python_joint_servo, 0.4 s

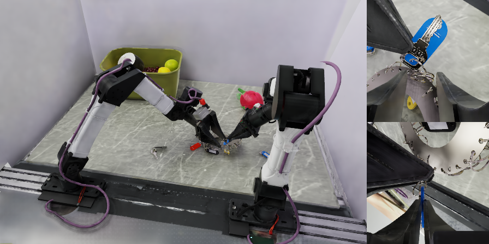R joints -3 91 55 -53 -43 18, 233 -193 105, 4 68 -74, -32 -69 -65, 4. L joints -46 131 77 23 75 46, 234 -161 79, -53 -84 -12, -79 54 -29, 30. Camera -452 -143 705, 77 14 -62, 17 -98 0
right.servo_j([-0.049, 1.590, 0.966, -0.930, -0.751, 0.308])
right.gripper.move(0.004)
left.servo_j([-0.799, 2.278, 1.352, 0.404, 1.303, 0.797])
left.gripper.move(0.030)

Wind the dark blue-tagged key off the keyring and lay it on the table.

right.gripper.move(0.000)
left.servo_j([-0.803, 2.273, 1.345, 0.412, 1.300, 0.790])
left.gripper.move(0.021)
